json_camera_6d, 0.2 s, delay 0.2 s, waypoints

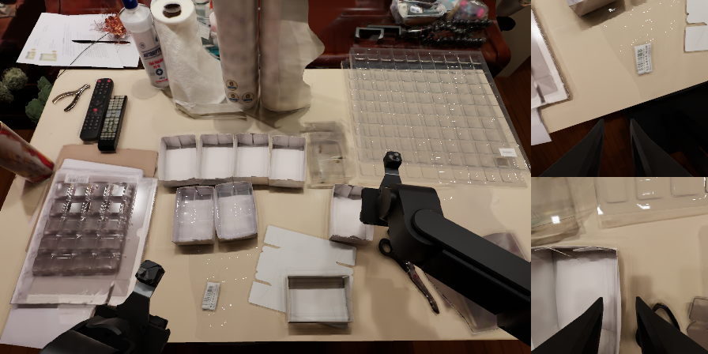R 234 73 621, 4 19 98, 99 12 -6, 33. L -176 232 455, 7 22 97, 94 30 -14, 26. Camera 635, 1 -45 -90
{"right": {"position": [0.234, 0.073, 0.621], "rotation": [0.126, -0.975, 0.183, 0.991, 0.117, -0.062], "gripper": 0.033}, "left": {"position": [-0.176, 0.232, 0.455], "rotation": [0.322, -0.929, 0.185, 0.944, 0.299, -0.140], "gripper": 0.026}}

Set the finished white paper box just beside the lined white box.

{"right": {"position": [0.234, 0.084, 0.632], "rotation": [0.134, -0.973, 0.188, 0.990, 0.125, -0.058], "gripper": 0.001}, "left": {"position": [-0.177, 0.233, 0.455], "rotation": [0.318, -0.932, 0.175, 0.945, 0.298, -0.134], "gripper": 0.027}}
